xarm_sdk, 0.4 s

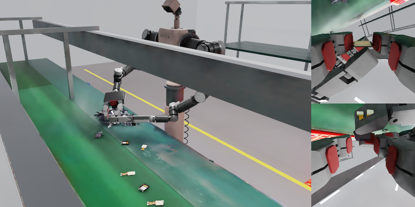R 547 98 151, 42 85 -31, -86 48 15, 56. L 548 91 130, 87 -49 -3, 47 80 37, 39. Base. Camera 1059 1715 855, -43 -83 -34, -89 46 0
right.set_servo_cartesian([547.4, 97.8, 150.9, 154.0, 70.2, -143.9])
right.set_gripper_position(450)
left.set_servo_cartesian([547.8, 91.5, 129.8, 94.6, 68.3, 64.8])
left.set_gripper_position(313)
base.move(0.0, 0.0, 0.0)

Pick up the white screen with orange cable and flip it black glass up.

right.set_servo_cartesian([547.4, 95.3, 147.2, 154.6, 70.1, -143.5])
right.set_gripper_position(313)
left.set_servo_cartesian([547.7, 91.3, 129.9, 94.7, 68.3, 64.8])
left.set_gripper_position(308)
